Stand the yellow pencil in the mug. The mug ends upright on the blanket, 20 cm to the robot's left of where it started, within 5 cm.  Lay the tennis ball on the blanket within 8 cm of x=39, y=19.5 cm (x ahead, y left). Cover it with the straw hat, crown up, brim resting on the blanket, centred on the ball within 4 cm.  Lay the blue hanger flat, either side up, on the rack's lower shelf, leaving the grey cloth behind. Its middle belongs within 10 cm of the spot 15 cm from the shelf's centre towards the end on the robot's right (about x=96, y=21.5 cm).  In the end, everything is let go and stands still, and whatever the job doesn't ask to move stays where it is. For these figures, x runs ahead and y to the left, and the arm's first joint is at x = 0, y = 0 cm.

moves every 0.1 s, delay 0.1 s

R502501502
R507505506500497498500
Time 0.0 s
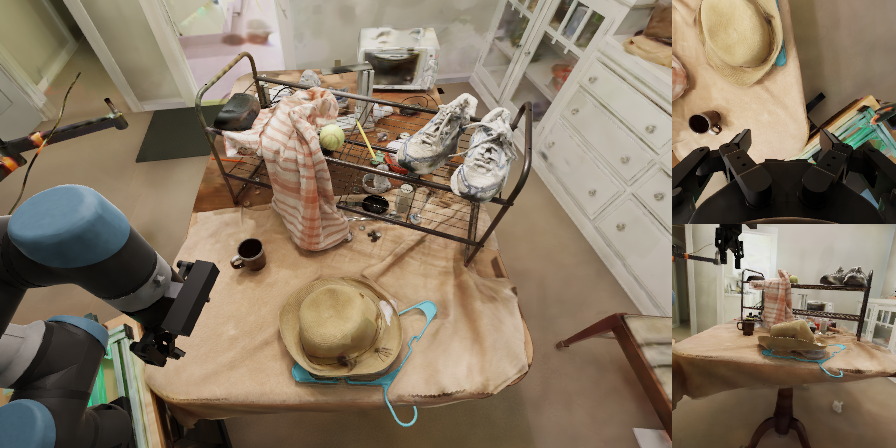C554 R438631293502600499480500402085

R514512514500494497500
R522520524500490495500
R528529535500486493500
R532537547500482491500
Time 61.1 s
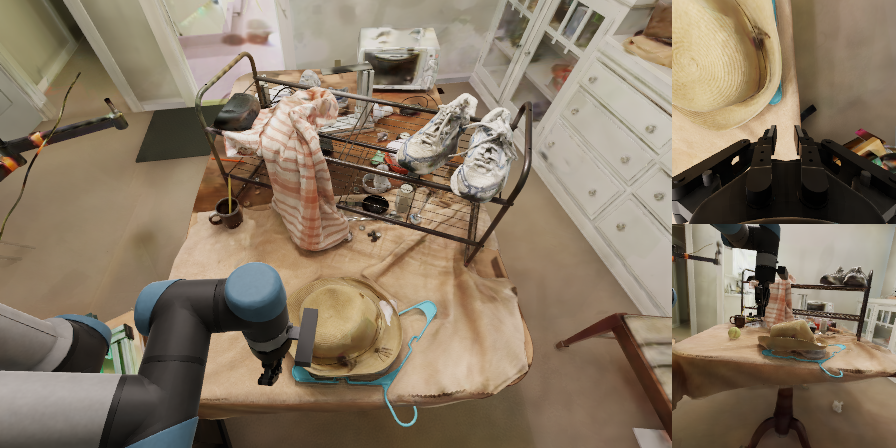C554 R469671287495599490485490402023

R515505501502538497500
R517506500502542497500
R518506500503546497500
R519506500503548497500
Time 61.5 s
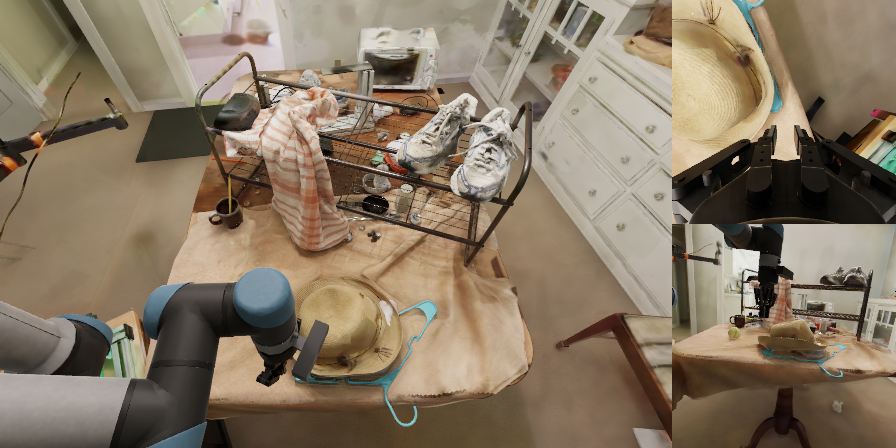C554 R472672287495600493454492411023

R520506500503550497500
R520507500503550498500
R520507500503550499500
R520507499503549499500
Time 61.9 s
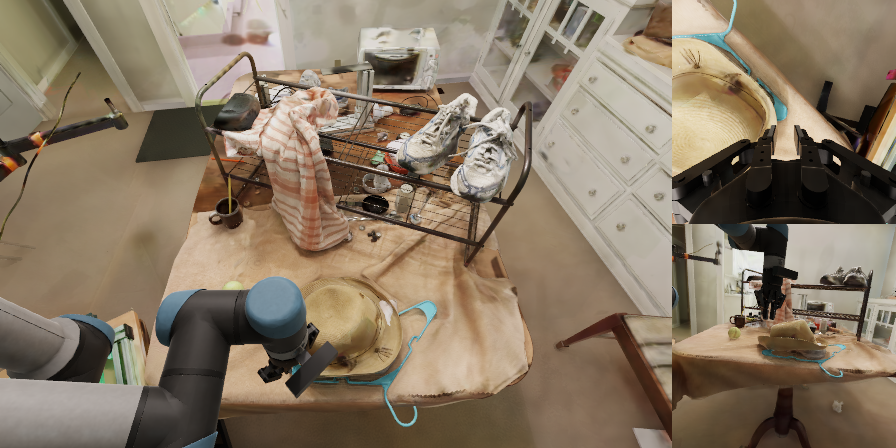C554 R477673287496600498422495437023

R519507499503547500500
R518506499503544500500
R517506499502541500500
R515505499502536500500
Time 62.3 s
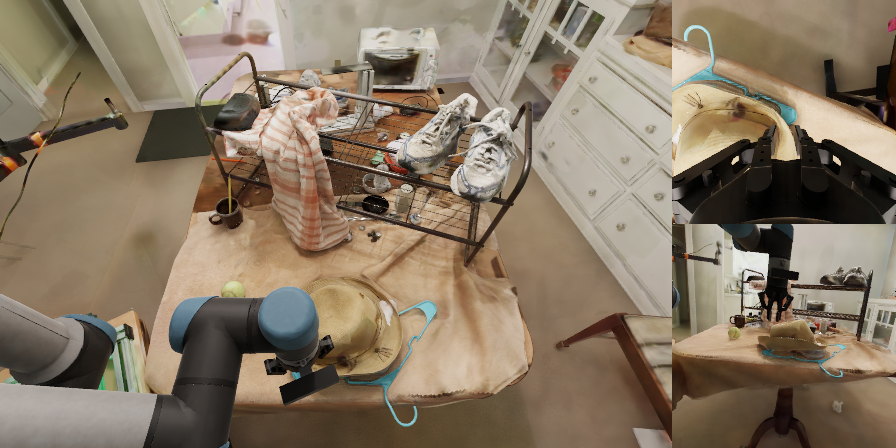C554 R481674287496600501404497471023

R513505499502531500500
R511504499502525500500
R508504500501519501500
R505503500501512501500
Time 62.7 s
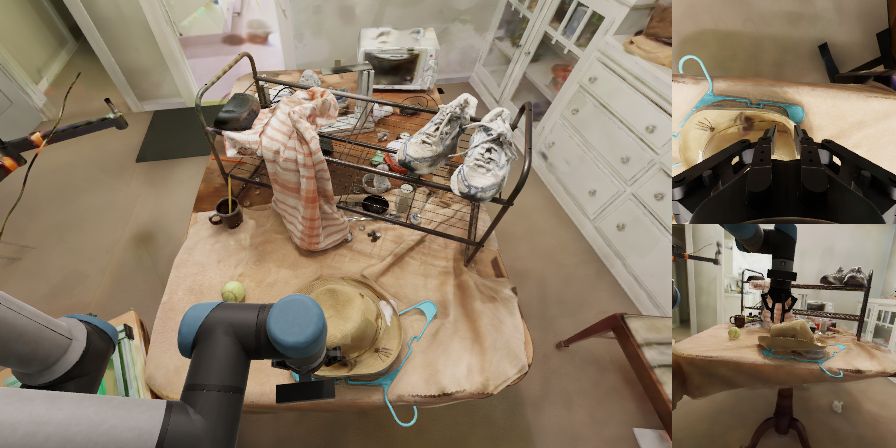C554 R484675286497600504400497495023

R503503500501507501500
R502502500500504500500
R501502500
hold
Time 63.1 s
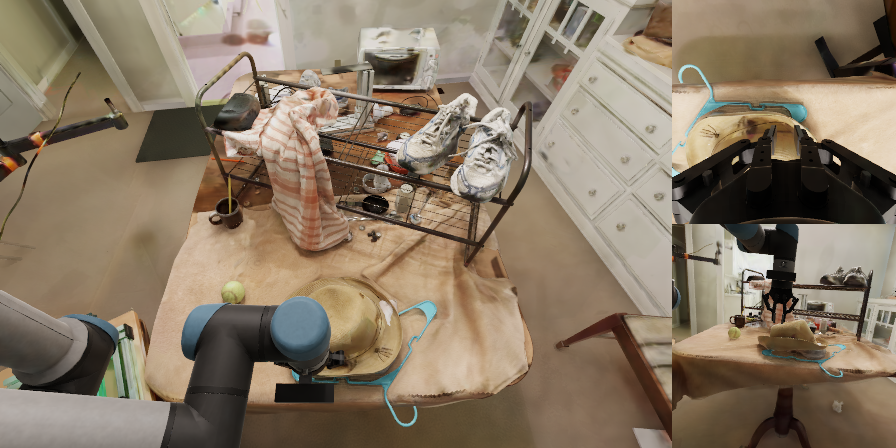C554 R485675286497600504400497501023

hold
hold
hold
hold
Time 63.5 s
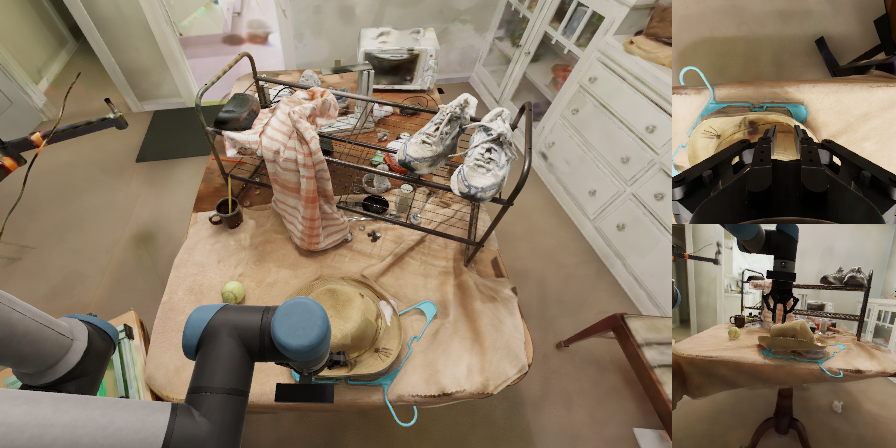C554 R485675286497600504400497502023

hold
R499501501501500501500
R501501500501504501500
R503501500501508501500
R506501499501515501500
R509501499501521501500
R512502498502528501500
R515502498502533501500
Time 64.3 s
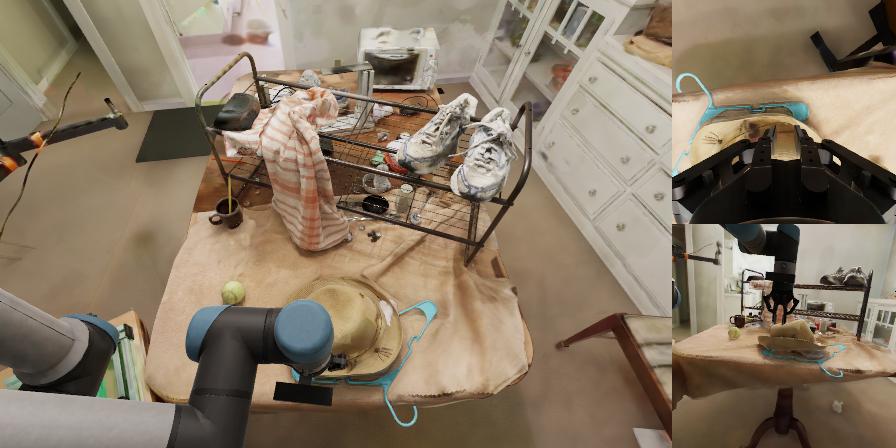C554 R486676286496600506401495515023

R517503497503538501500
R519503497503542502500
R521504496503545502500
R522504496503548503500
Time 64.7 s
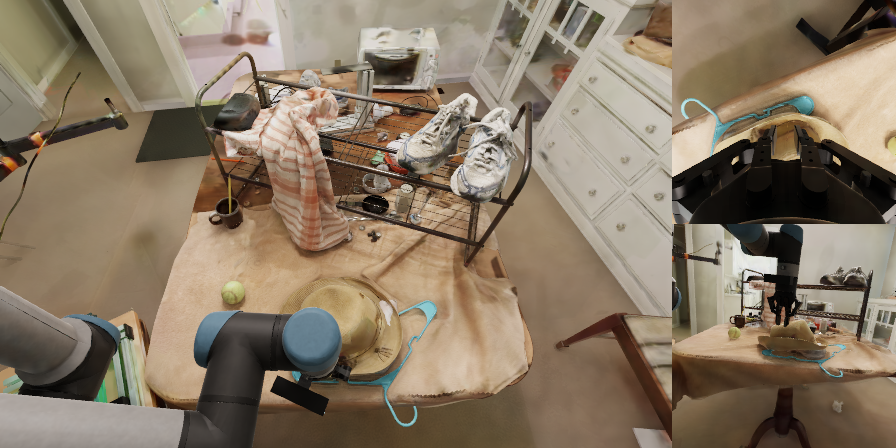C554 R489677286497600509411493545023

R522504495503549503500
R523504495504550504500
R522505495504550504500
R522505495504549505500
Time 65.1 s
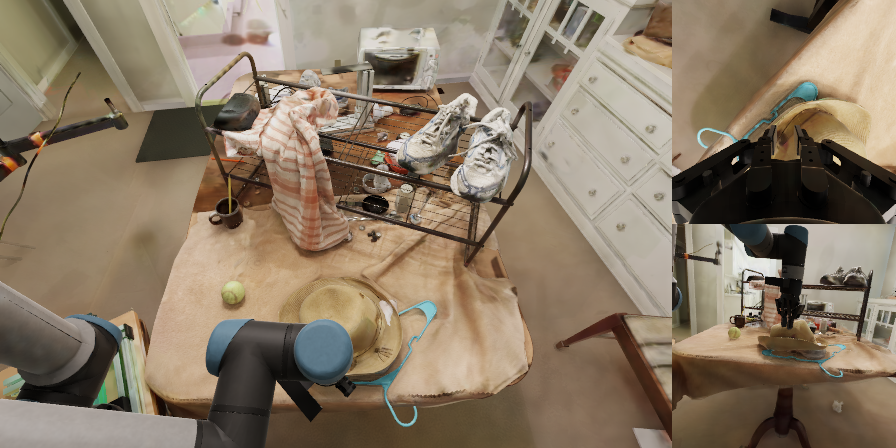C554 R494679285498599512437489577023

R521504495504547505500
R520504495504544505500
R519503495503540505500
R517503495503536504500
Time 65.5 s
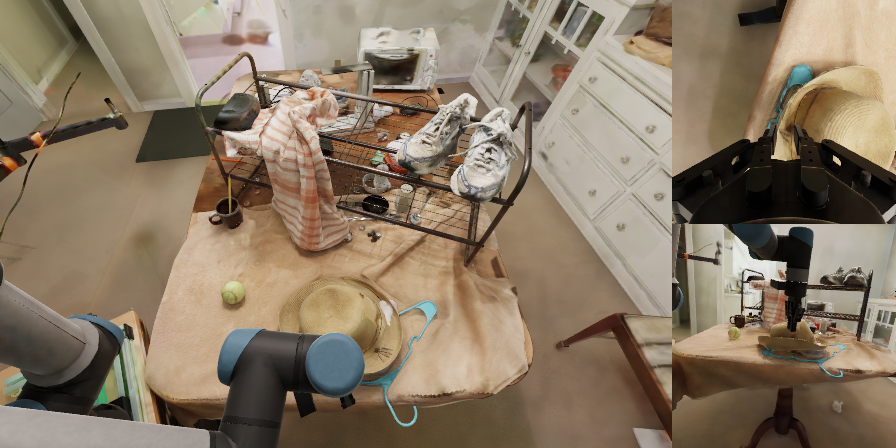C554 R498681284499599516471484594023

R515502495503531504500
R513501496502525503500
R510500497502518502500
R508500497501512501500
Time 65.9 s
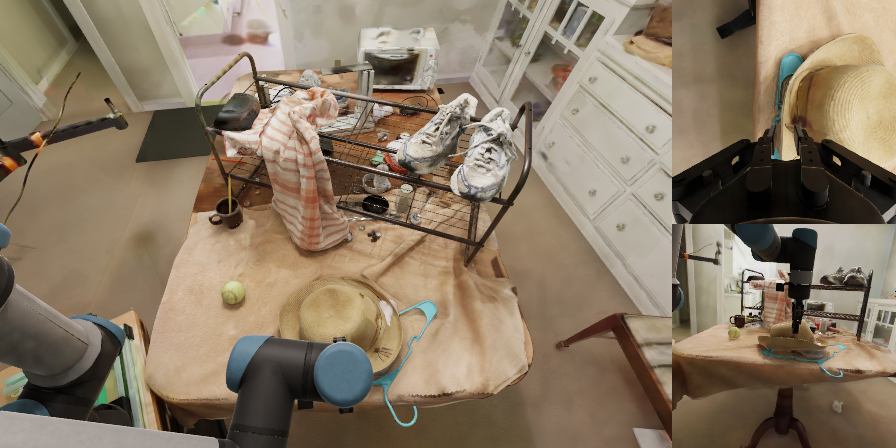C554 R501682283500598518495482598023

R506499498501507500500
R504499498500504500500
R503498498
R503498499
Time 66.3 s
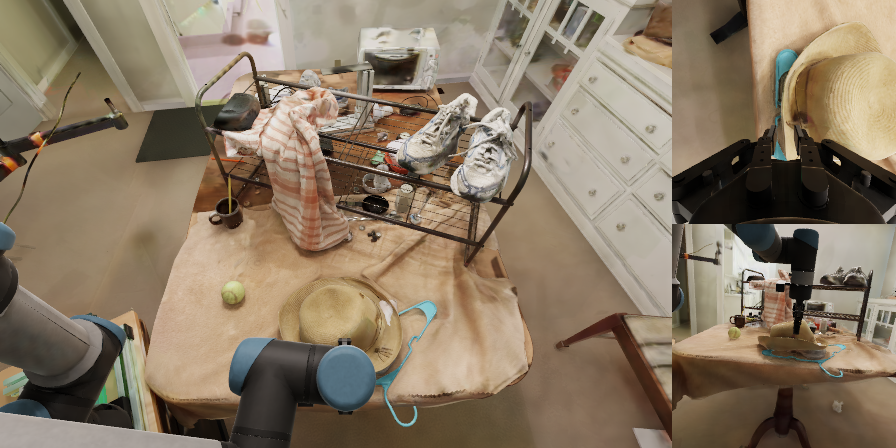C554 R502682283500598519501481598023

R503498499
R502498499
hold
hold
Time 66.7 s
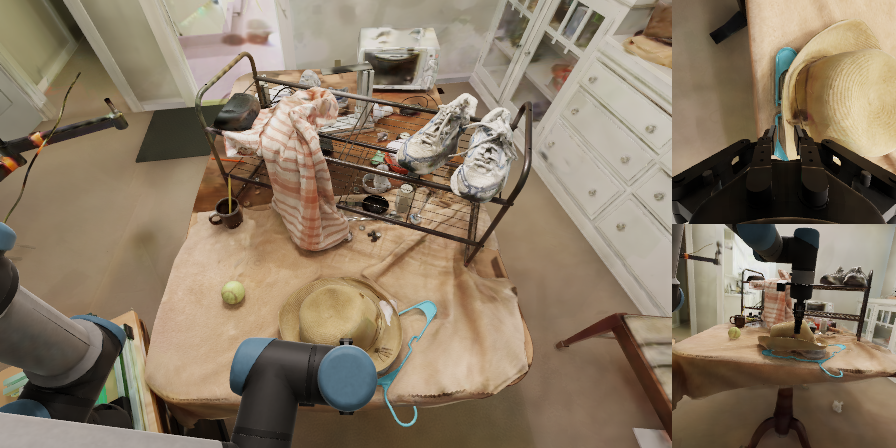C554 R503681283501598519502481598023

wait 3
R499507501
R499512501502500500500
R499518501
R499521501
R499523502
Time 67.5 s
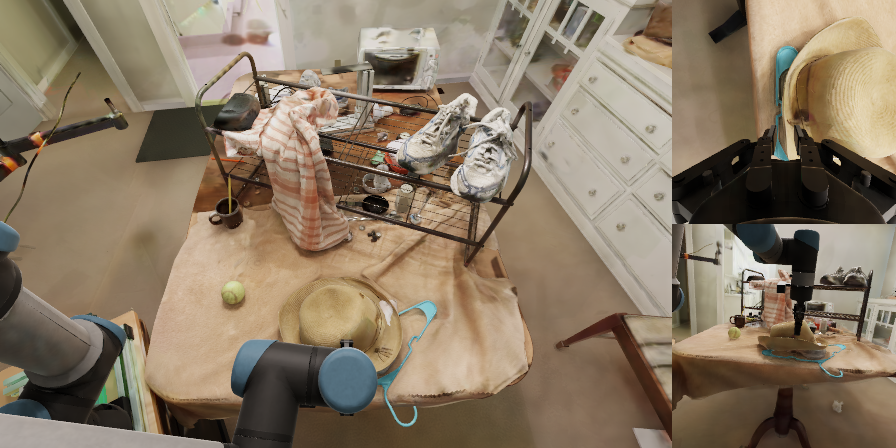C554 R503684283501598520502480598023

R499525504
R499525505
R498526506
R498526506
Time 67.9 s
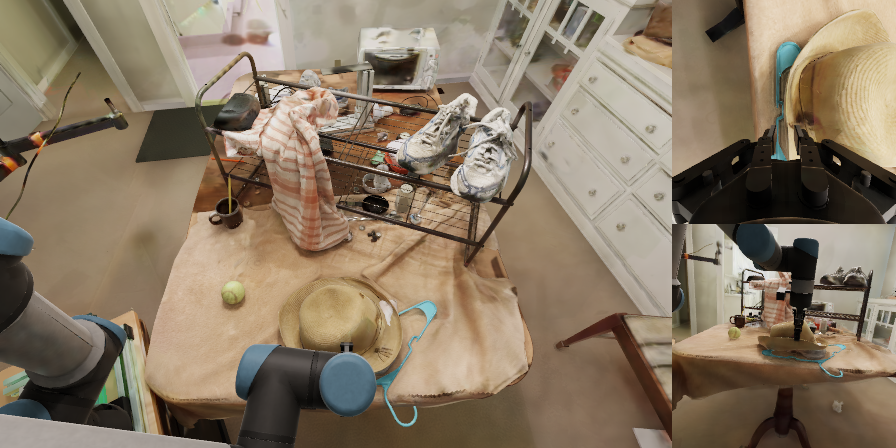C554 R503689283501598520502480598023

R498522506
R498518505
R498515505
R498511504501501500476
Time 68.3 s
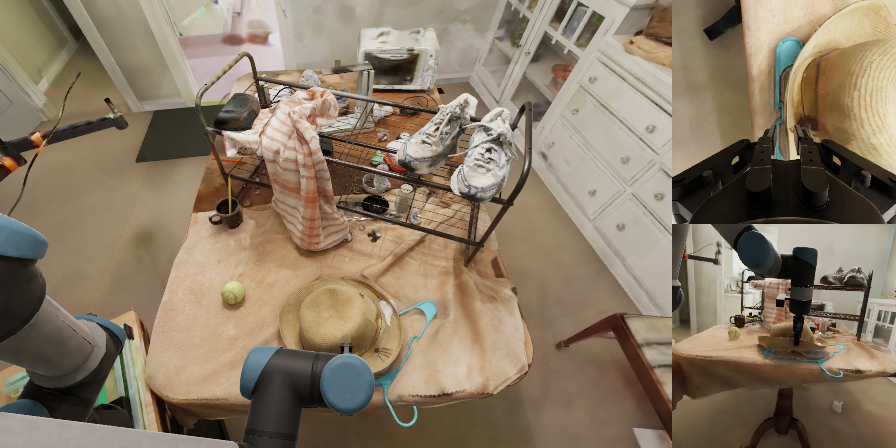C554 R503694284501598520502480598023

R498507503501501500476
R498505503501500500476
R498503502
R498503502500500500485
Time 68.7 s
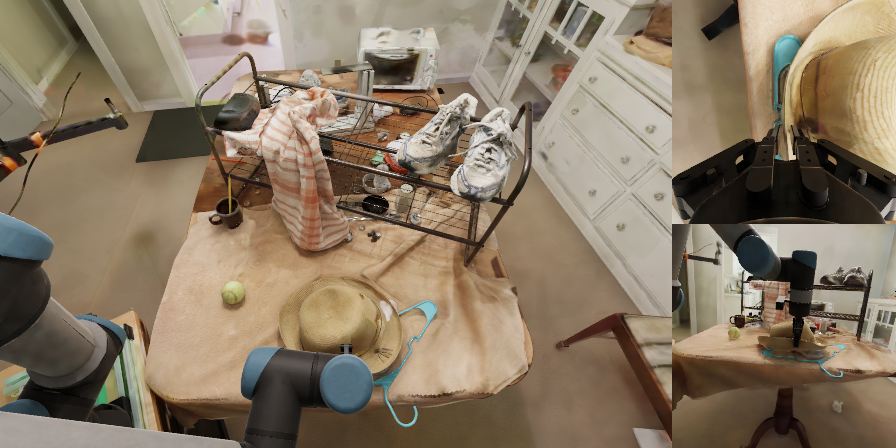C554 R503695285501598521502479598008

R498502501500500500492
R499502501500500500493
R499502501500500500493
hold
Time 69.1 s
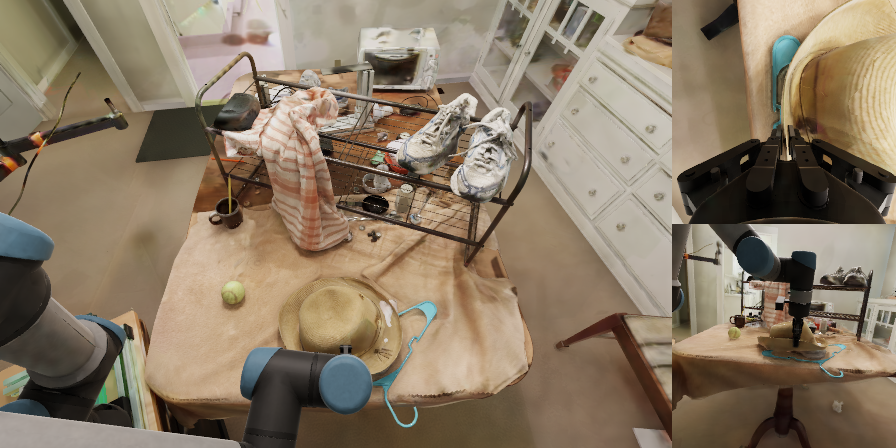C554 R503696285501598521502479598006

hold
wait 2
R500493500
R500487500
R500481500
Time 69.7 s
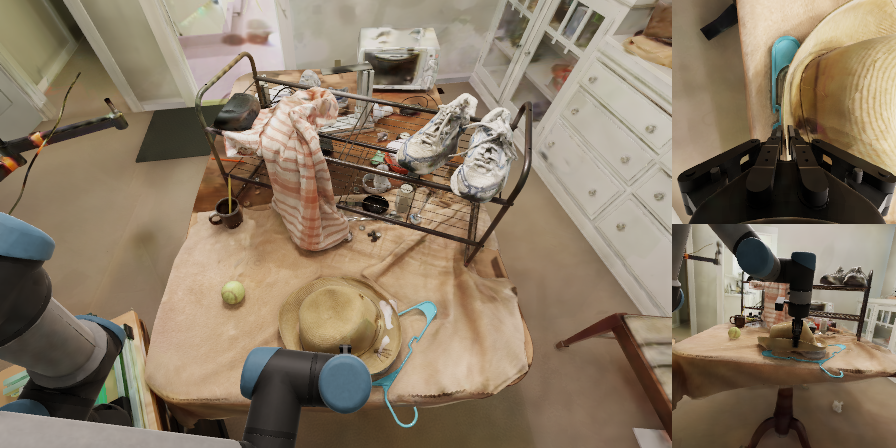C554 R502696285501598521502479598006

R501476500
R502473499
R502472499
R503471499
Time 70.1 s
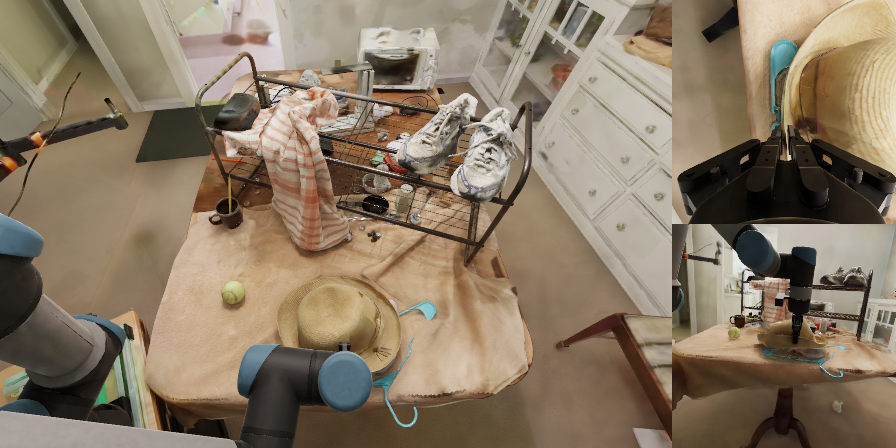C554 R502691285500598521502479598006

R503474499
R503473499
R503473499
R502472499
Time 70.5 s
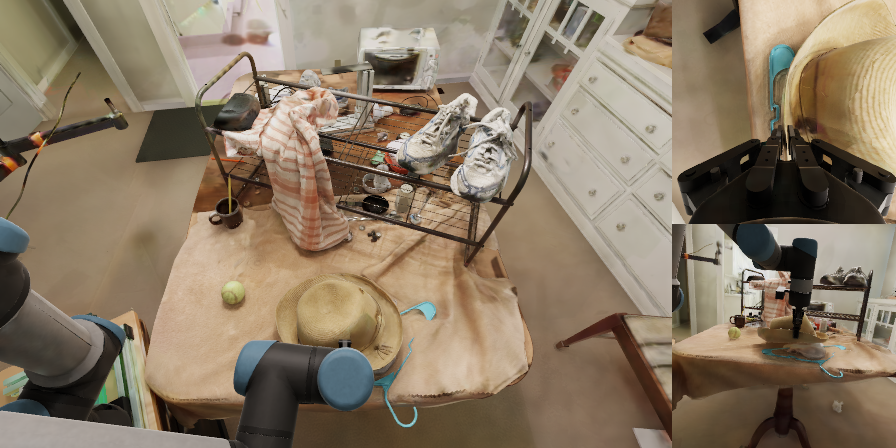C554 R502686285500598521502479598006

R502471499
R502470499
R502470499
R503470499
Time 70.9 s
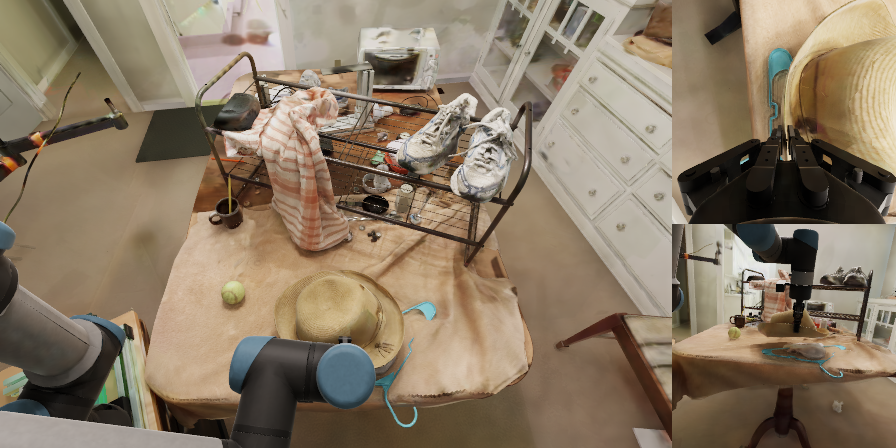C554 R502680285500598521502479598006

R503473499
R503479499
R502485499
R502489499
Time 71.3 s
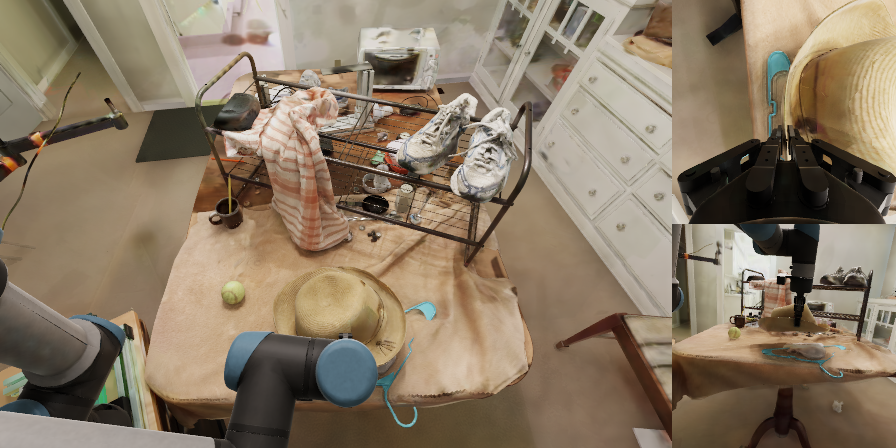C554 R502675285500598521502479598006

R502492499
R502493499
R502494499
R502495499
